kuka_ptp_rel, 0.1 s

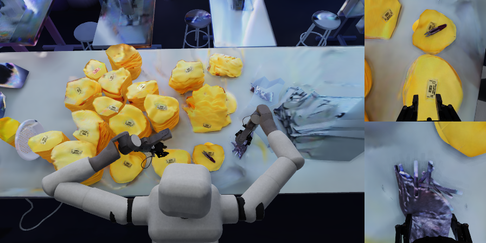R joints 85 49 -111 -57 7 -44 70, 449 -366 31, -15 16 -98, 69 73 1, 65. L joints -88 72 86 -133 -72 55 -22, 320 96 215, 18 -55 -82, -95 -31 0, 29. Camera -110 5 1309, 48 0 -88, -1 -100 -1

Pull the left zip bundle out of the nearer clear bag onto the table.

R: PTP_REL {A1 0.84, A2 2.18, A3 -0.67, A4 -4.39, A5 -2.01, A6 -0.01, A7 -0.92}
R: GRIP(62.0)
L: GRIP(29.9)
